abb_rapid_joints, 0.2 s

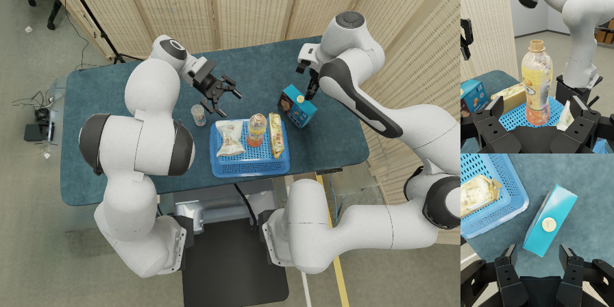R joints 84 -74 -73 -126 -67 86 -75, 482 -360 259, 0 0 -100, 89 -45 0, 55. L joints -49 26 43 -110 -67 72 99, 426 -61 277, -59 -73 -34, -77 63 -1, 85. Camera -5 -37 1078, 30 -1 -95, -6 -100 -1
T_ROB_R: MoveAbsJ [83.8,-74.2,-73.2,-126.0,-67.1,86.2,-74.8], vmax, fine, tool0;
T_ROB_R: g_MoveTo 54.7;
T_ROB_L: MoveAbsJ [-49.2,26.2,42.5,-110.2,-67.5,72.4,98.6], vmax, fine, tool0;
T_ROB_L: g_MoveTo 84.8;

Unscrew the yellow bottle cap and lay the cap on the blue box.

Stop;
